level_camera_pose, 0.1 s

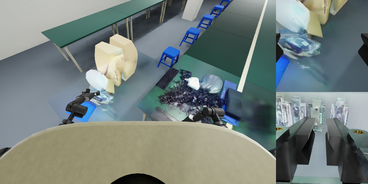R 426 912 201, -5 100 -6, 78 0 -63, 12. L -417 749 487, -3 66 75, 100 3 1, 78. Base. Camera 935, 0 84 54, 100 0 0
R606728300495600494578500437012 L396687372497566575600503501078 B500500500

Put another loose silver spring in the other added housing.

R606728300495600494578500437013
